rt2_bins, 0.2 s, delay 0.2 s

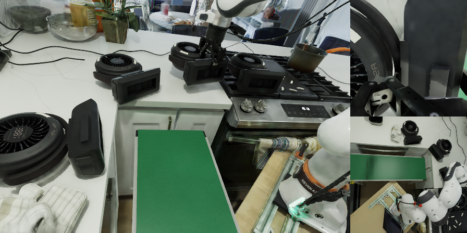R 561 -79 149, 2 0 -100, -94 34 -2, 77. Camera 180 637 486, 44 -64 -63, -74 -66 15

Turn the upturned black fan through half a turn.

0 143 128 145 127 128 67 150
